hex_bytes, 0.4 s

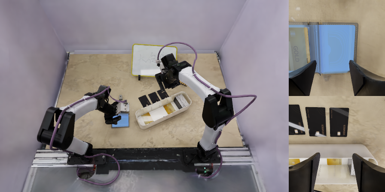R 137 830 522, -15 93 34, 91 0 41, 63. L -157 924 375, 56 83 -2, 5 -6 -100, 63. Camera 957, 1 87 49, 100 -1 0

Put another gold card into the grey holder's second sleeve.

5DE7B67BC7D27E27ED45A80080080080080080046D
